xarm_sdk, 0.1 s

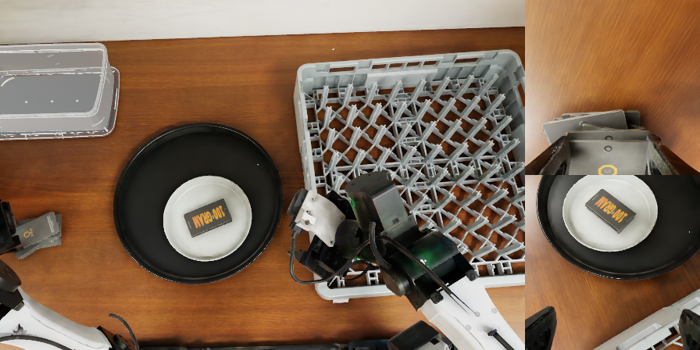R 201 -69 192, 30 60 -74, 89 -46 -1, 78. L 253 516 28, 0 -1 -100, 90 43 -1, 48. Camera 23 -7 900, 37 1 -93, -3 -100 -2
right.set_servo_cartesian([201.5, -69.0, 191.8, -179.4, -42.4, 62.4])
right.set_gripper_position(717)
left.set_servo_cartesian([252.9, 516.1, 28.3, -179.6, 0.3, 115.4])
left.set_gripper_position(443)

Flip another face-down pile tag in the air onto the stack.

right.set_servo_cartesian([201.4, -68.9, 191.7, -179.4, -42.4, 62.4])
right.set_gripper_position(714)
left.set_servo_cartesian([252.8, 516.3, 29.5, -179.8, 0.2, 115.4])
left.set_gripper_position(403)
